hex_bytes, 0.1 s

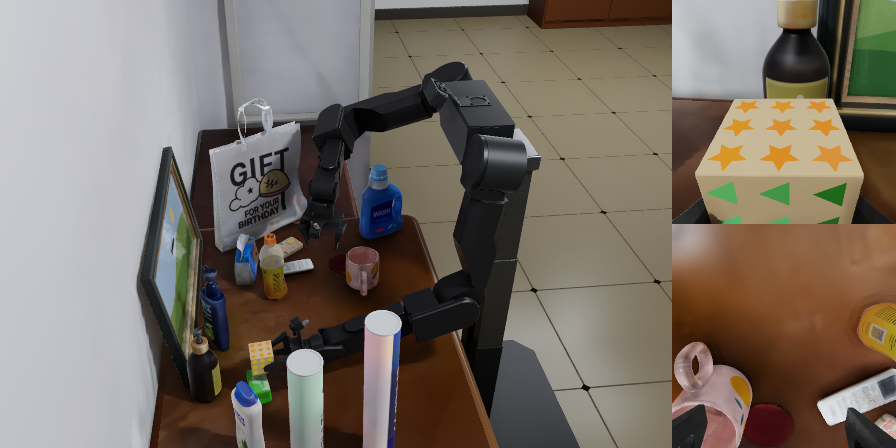R -37 1107 1527, -3 100 -7, -98 -2 20, 75. L -167 1219 1199, -97 11 -23, -23 1 97, 54. Camera 1312, 0 56 83, 100 0 0

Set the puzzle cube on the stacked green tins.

7487AA8618097B17DC3D47C67EA8228168137FDDD2
